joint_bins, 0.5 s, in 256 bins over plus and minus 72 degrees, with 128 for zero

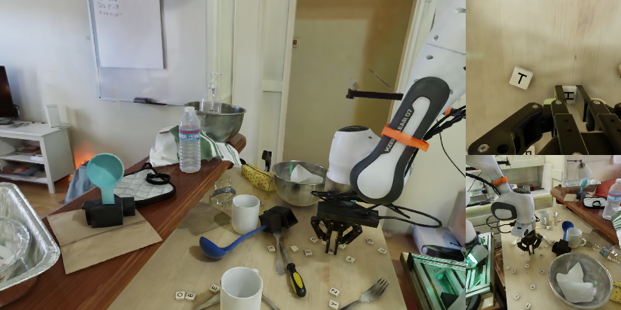R joints -17 -2 -5 -167 -1 165 67, 315 -131 13, 0 0 -100, 100 1 0, 18. Camera 402 592 527, 26 -90 -35, -96 -29 4

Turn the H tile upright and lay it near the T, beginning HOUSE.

128 129 128 128 128 129 128 109
